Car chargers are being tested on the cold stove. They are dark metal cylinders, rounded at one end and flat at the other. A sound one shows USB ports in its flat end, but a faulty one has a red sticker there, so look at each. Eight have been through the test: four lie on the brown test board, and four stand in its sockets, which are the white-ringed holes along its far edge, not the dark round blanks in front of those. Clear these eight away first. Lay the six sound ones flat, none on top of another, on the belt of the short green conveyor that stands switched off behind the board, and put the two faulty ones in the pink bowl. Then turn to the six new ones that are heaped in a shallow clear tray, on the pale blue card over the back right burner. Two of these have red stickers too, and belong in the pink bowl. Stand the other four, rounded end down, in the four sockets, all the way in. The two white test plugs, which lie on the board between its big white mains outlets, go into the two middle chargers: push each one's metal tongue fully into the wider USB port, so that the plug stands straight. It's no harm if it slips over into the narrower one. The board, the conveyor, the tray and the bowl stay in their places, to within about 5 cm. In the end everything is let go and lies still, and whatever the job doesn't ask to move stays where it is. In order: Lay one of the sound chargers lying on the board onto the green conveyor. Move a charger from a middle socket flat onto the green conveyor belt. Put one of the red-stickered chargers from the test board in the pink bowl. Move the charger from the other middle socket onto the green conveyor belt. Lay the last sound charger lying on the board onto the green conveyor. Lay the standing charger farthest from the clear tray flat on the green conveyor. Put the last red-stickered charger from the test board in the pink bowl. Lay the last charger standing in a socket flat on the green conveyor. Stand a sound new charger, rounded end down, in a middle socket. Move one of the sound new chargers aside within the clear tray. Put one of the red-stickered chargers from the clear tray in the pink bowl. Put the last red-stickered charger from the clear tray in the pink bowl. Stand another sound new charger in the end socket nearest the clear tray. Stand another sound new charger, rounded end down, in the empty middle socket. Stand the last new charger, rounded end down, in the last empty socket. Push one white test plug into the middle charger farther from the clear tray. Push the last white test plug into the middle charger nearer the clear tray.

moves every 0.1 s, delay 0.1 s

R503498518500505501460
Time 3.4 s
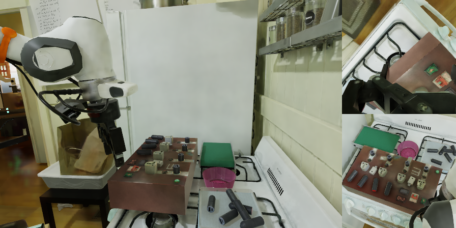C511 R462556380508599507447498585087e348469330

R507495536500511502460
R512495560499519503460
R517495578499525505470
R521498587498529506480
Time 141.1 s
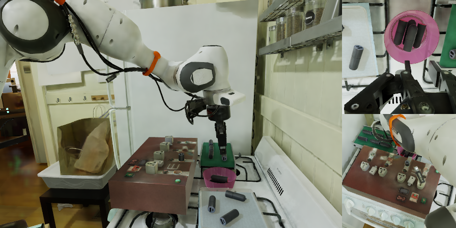C511 R544566421515599509513489599031e427473370

R479475459504464478500
R478479457503464477500
R477483452501465476500
R477486449499466475500
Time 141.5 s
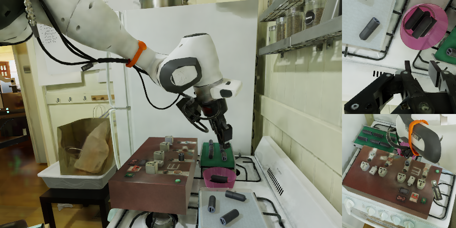C511 R543557410530593521476486596031e415464360

R476492440498470476500
R476497433497474477500
R475510425497483484500
R475520419496490489500
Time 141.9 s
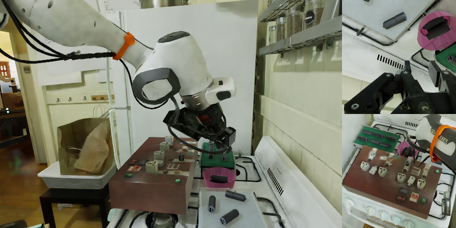C511 R538555393542585532448493585031e405460353

R478538425497495494500
R481552434497496496500
R487561454497497497500
R493565469496498497500
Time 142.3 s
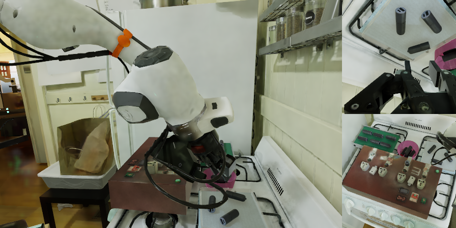C511 R531566372544583535444495583031e401459349

R500548482495498497500
R505531490494498498500
R507514494495499498500
R509502496496499497500
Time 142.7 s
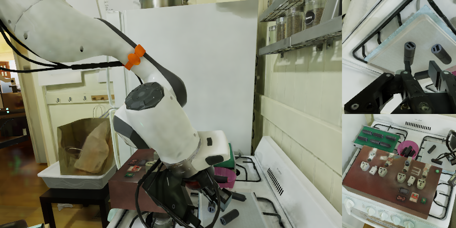C511 R528580367544583535443495582031e407460351

R509498497497499496500
R509498497497499496500
R507500498497499498500
R505502498
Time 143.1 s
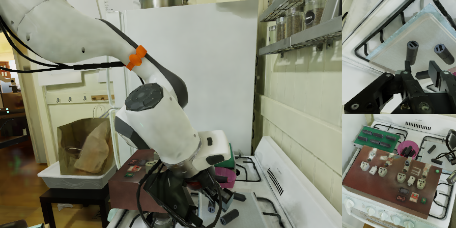C511 R529579366545583534443498582031e408461351

R503503498
R502503497
R501502497
hold
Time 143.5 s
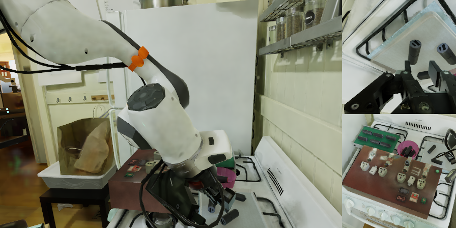C511 R530580366546583533442500582031e409461352

hold
hold
R498499501
R498499501
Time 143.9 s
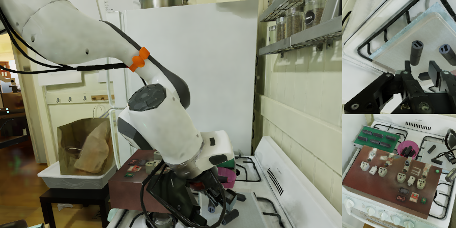C511 R531580365546583532442500582031e409461352

R498499501
R498499501
R498499501
R498499501
R505511505
R511522510
R512529510
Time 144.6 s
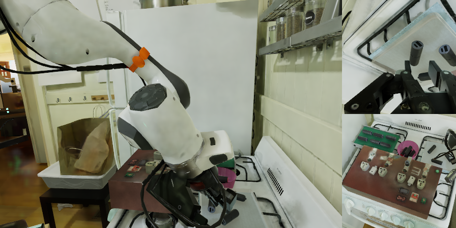C511 R531581366545583532442500581031e410461352

R512533509
R511530506
R509525503
R508515501
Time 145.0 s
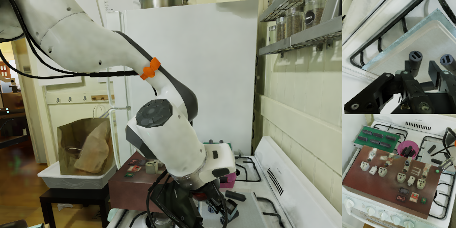C511 R532589368544584533442498582031e416464355

R508508500
R507503500
R506501500
R505502500
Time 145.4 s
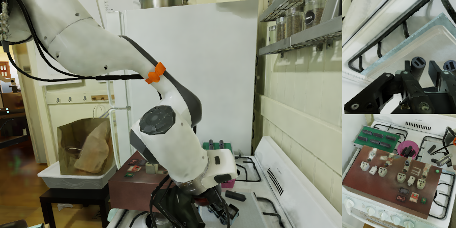C511 R533591368544584533442498582031e418465356

R504502500
R504503499
R503502499
R502502499
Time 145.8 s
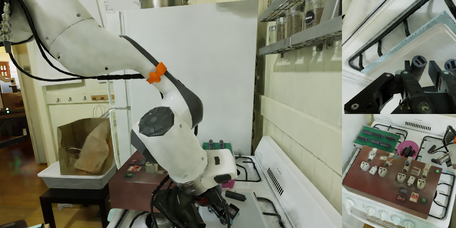C511 R533591368545583533442499582031e419465356

hold
hold
hold
hold
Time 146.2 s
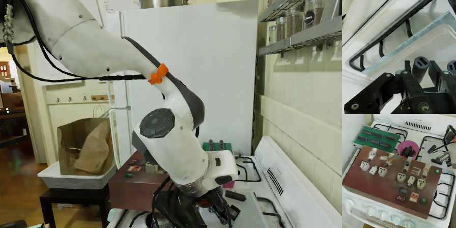C511 R534592368545583532442500582031e420466356

hold
R500499500500501500470
R500499500500501500470
R499499500500500500473
R499498501500500500479
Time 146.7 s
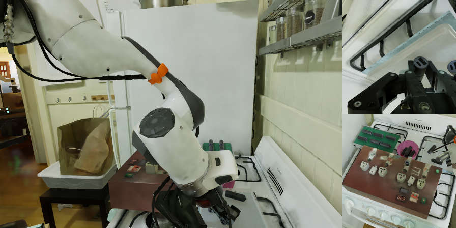C511 R534592368545583532442500582021e419465356

R498482501501500500479
R497465501501500500479
R493440504
R487420508
R472415520
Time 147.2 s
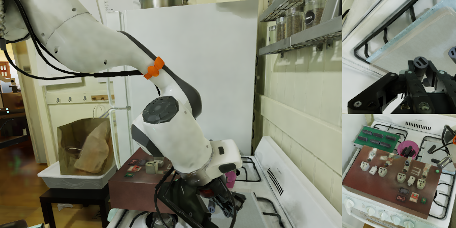C511 R537583368546583531442502582021e415464355

R457418530503501502490
R448439535496498506490
R451464526494498508490
R451478523487497511490
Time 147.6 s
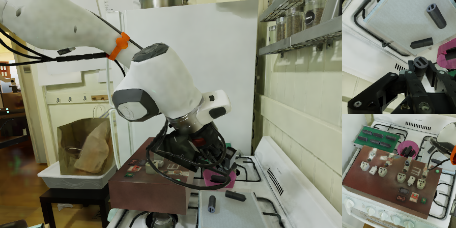C511 R532559377547583530441504581021e399459349

R456490516478496516490
R460494512470495519490
R467494509466495521490
R474493506464495522490
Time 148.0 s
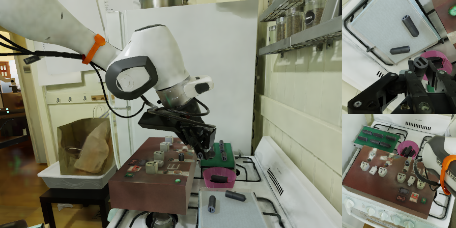C511 R521555386533593515434512574021e391458349

R480495503463495523490
R486498502463495523490
R491502503463495524490
R493503505463495525490
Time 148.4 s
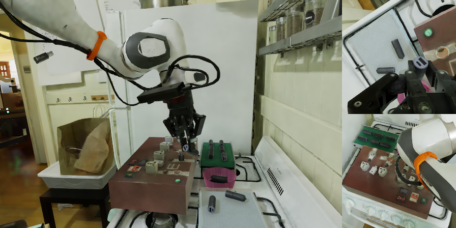C511 R511553390512598484423519560021e397459354

R494504506463495526490
R495504507464495526490
R495506507464496527490
R496507508465495528490
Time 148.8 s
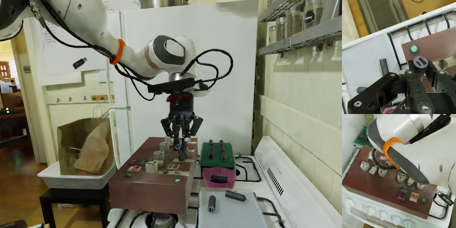C511 R505554394489588453413514547021e414465364

R499512506467495527490
R502517504469496526490
R506512500477498517490
R508504498484500509490
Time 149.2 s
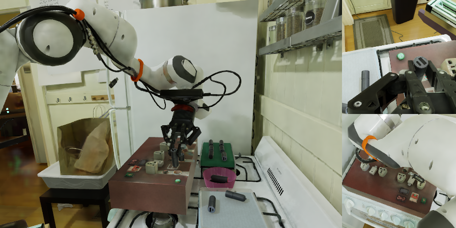C511 R501560398472566430407500538021e431478376

R509493495490501503490
R508491494494501500490
R507491493495501498490
R505491491494501498490
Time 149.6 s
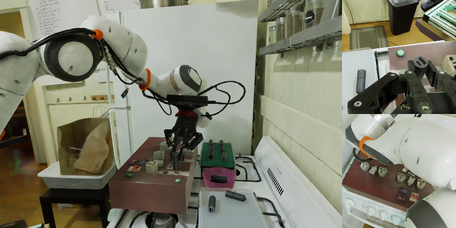C511 R502562399468559426407497537021e437486381

R503492492494501499490
R501494495495501499490
R500497498
hold
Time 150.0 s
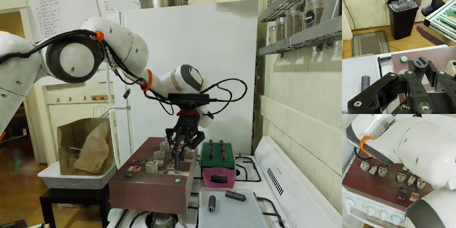C511 R503560397468556424408499538021e438487382

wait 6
R498501499
R497501499501500499490
R497501499
R497501499
R497504499
R497507499
R497512499
R497516499
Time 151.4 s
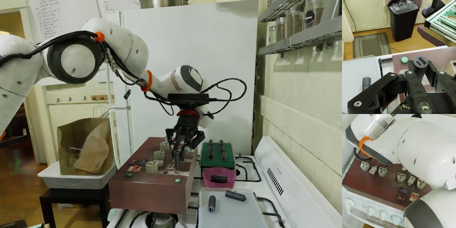C511 R503560397468555423408500538021e438487382

R498519500
R499522500
R500519501
R500515501
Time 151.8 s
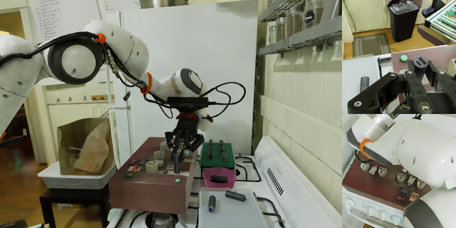C511 R503563396468555423408500538021e438488383

R500511500
R500508500
R500508500
R499507500
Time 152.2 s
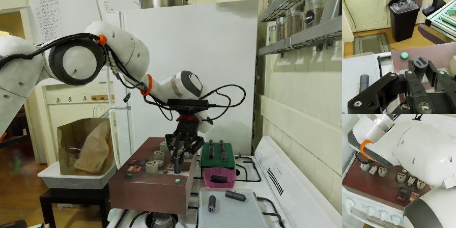C511 R503565396468555423408500538021e438488383

R499504500
R499502501
hold
R499498501
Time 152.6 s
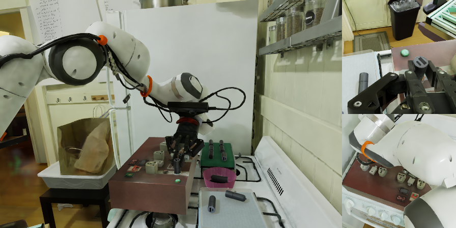C511 R503567396468556423407500538021e438488382

R499497501
R499497501
R499498501
hold
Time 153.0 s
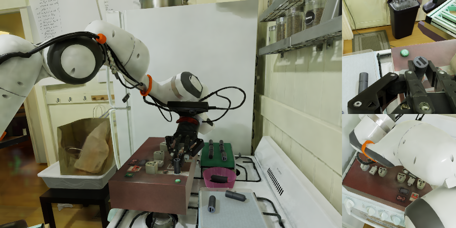C511 R503566396468556424408500538021e438488382

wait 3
R499505501
R499510501
R499513501
R500515500
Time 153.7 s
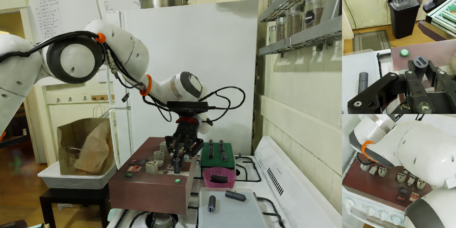C511 R503567396469557424408500538021e438487382

R500514500
R500512500
R500509501499501501516
R500507501499501501516
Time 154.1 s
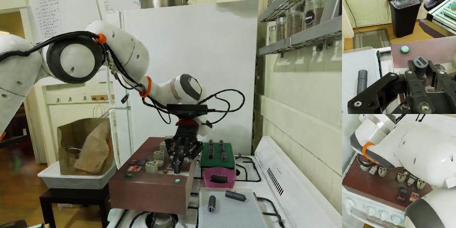C511 R503569396469557424407501538021e438487382

R500506501499501501516
R500506500499501501508
R501491500501501500500
R501475499503500500500
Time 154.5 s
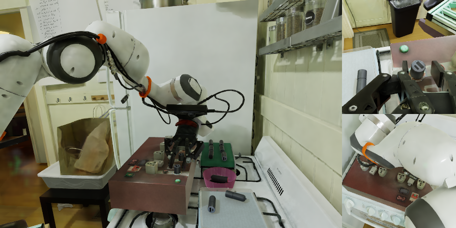C511 R503569397469557424407501538037e438487381

R508469493514500497500
R514464487525500494500
R519471479534498492500
R519479470538497491500
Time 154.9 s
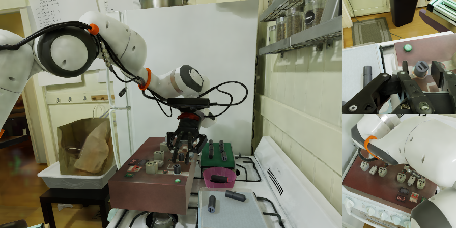C511 R507564397472569433408500539037e435482377

R515490467538496490493
R511499468538495489493
R508506470537494489495
R507509472536494488500
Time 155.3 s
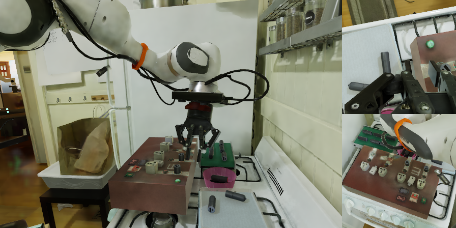C511 R515562390482593467408495539030e424469362

R507511473536494487500
R508512475536493486500
R509515476536493485500
R509517477535493485500
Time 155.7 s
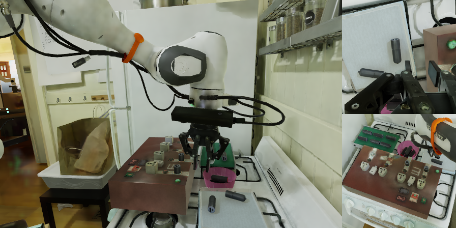C511 R520566384495600506407493535030e413463353

R510521479535494484500
R511524482534494483500
R509530486532494483500
R509535490529493484500
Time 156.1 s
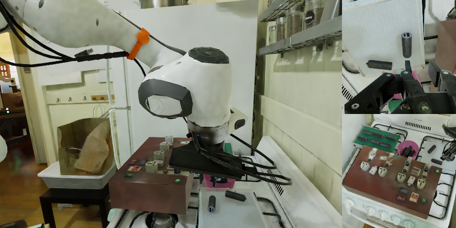C511 R523572378509589544406493533030e411462349

R508527495518494488500
R508517499509494492500
R507505504503494494500
R506497508501494495500
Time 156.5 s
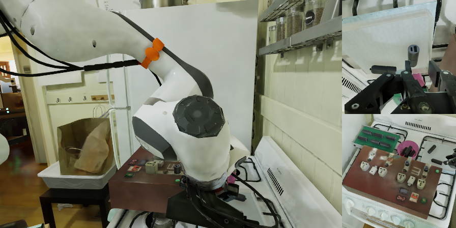C511 R524581375516578560405495532030e416463346

R506494507500494495500
R506494507500494495500
R506495506500495496500
R504496504501497498500
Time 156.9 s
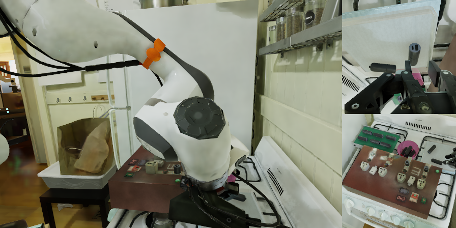C511 R525581376517577561404498529030e416463346

R502499502
hold
hold
hold
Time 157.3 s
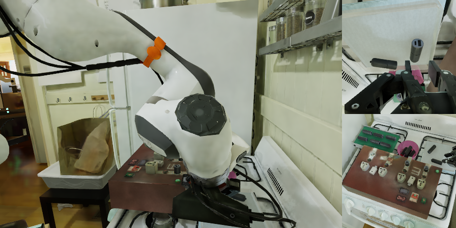C511 R526580377517577561404500527030e416463346

hold
hold
hold
hold
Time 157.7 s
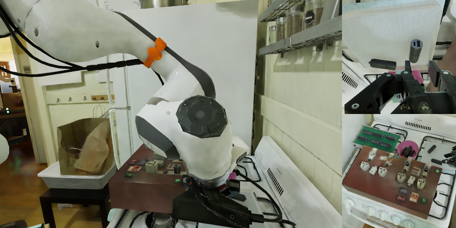C511 R525580377517577562404499527030e416464346

hold
hold
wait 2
R503510508
R506521516500499500500
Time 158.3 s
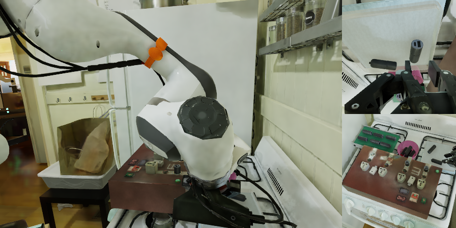C511 R526580377517577562404499527030e417464346

R506528517
R506532514
R506529507
R506523502497501498500
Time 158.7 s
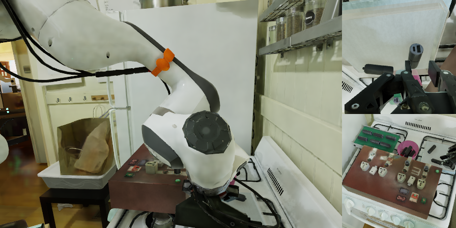C511 R525587381514575564403497525030e421466347

R506514500497501498500
R505507499497501498500
R505503500497502498500
R504502500497502498500
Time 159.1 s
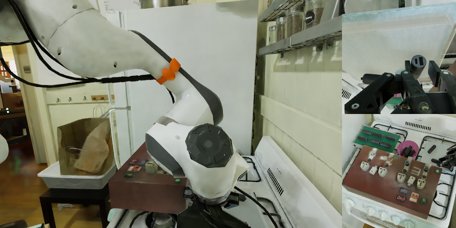C511 R526591381514576564403497524030e424468347

R504502500497502498500
R503503500497501498500
R502502500
R500502500
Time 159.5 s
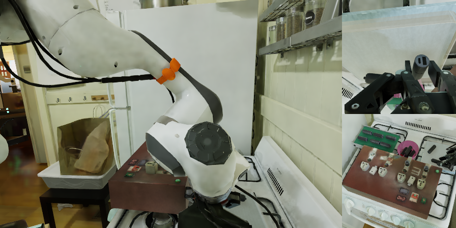C511 R527591381515576563403499525030e425468347

R499502499
R498502499
R497502499
R497501499
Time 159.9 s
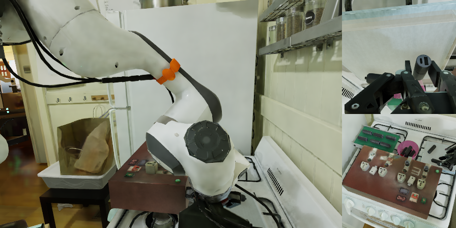C511 R528591381516577562403500525030e425468347

R497500499
R498500500
hold
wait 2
R500498500500500500470
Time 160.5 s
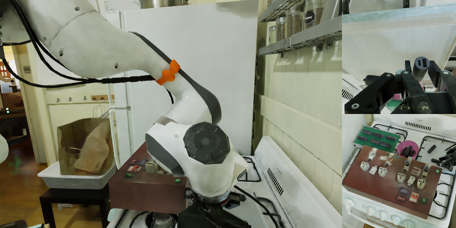C511 R527592381516577562403499526030e425468347

R500498500500500500470
R500498500500500500473
R500498500500500500479
R499480500499500499479
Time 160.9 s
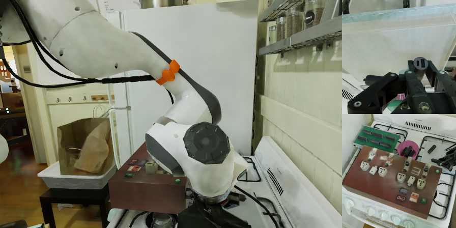C511 R527592381516577562403499526022e424467347

R498463499498499498479
R495445506490496492490
R491433513483492487490
R486435525476489483490
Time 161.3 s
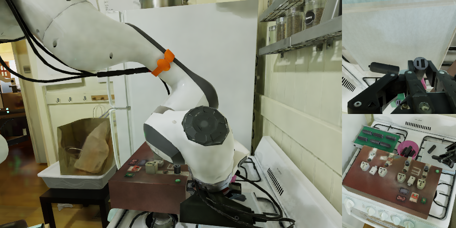C511 R529583382519579559403506523022e419465348

R482442535471487481490
R479455540468486480490
R479466540467485481490
R480475539467485482490
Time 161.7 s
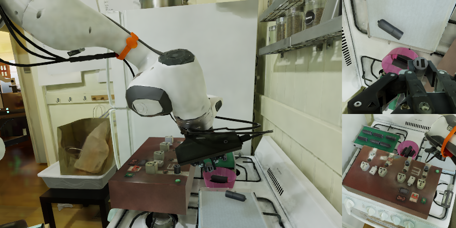C511 R526566393528588538404530502022e404460352

R483481537466485483490
R485485537465485484490
R487487538465485485490
R489488539464486486490
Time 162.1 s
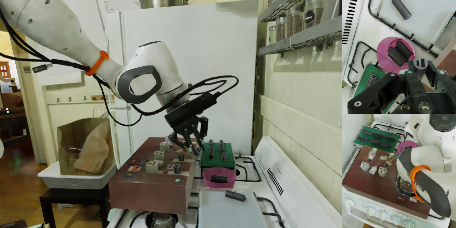C511 R520560408539591511414541471022e396459356

R492487538463487488490
R497487538462488490490
R502488542462489491490
R504493548463490492490
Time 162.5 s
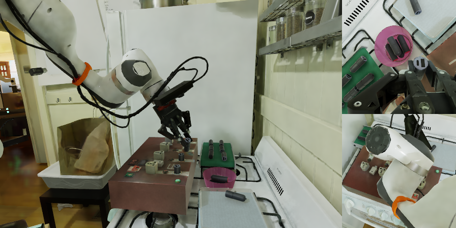C511 R513558421551585485427533440022e397459360

R505498553463491493490
R507508551466493495490
R509516548469495496490
R514516532480499498490
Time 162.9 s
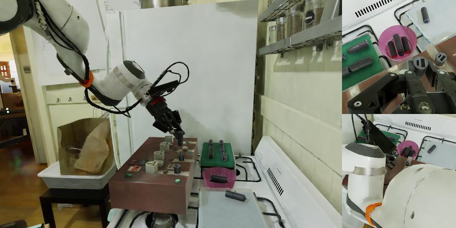C511 R508557435560571463439510421022e407463367

R518512518489502499490
R521504505495504499490
R520496498497504498490
R516492496498503497490
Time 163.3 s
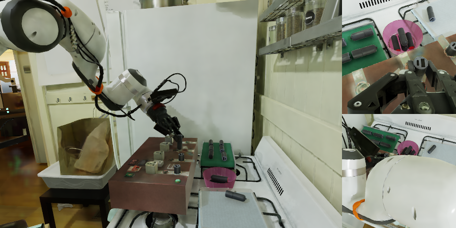C511 R508562443560567456441500419022e417469374

R514492496498503497490
R511495497498502498490
R508499498
R504502499
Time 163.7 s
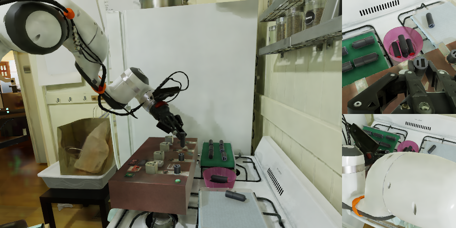C511 R511560442561565454440500420021e419470375

R502502500
hold
hold
R498499500
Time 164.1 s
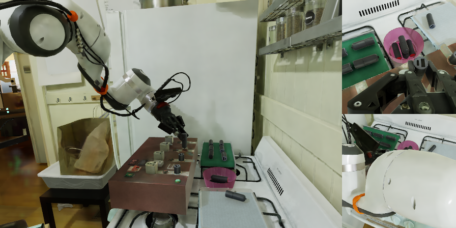C511 R513560442560565453439499421021e420471375

R498499500
R498499500
R498499499
hold
R499499499
R499499498
R500504498501500498490
R500509498503500497490
R500513498503500497490
